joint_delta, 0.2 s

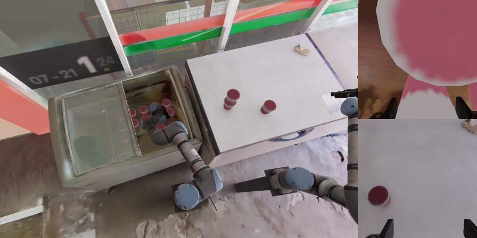R joints -115 -69 -107 -67 104 -24, 378 -554 971, 50 3 -86, 4 -100 -2, 87. L joints -70 -200 -27 -43 65 271, 804 339 60, 14 -40 -90, 94 33 1, 77. Camera 3 350 1839, 38 -6 -92, -15 -99 0

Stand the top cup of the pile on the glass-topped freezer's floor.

R500500500500500500501 L499502498498501499461
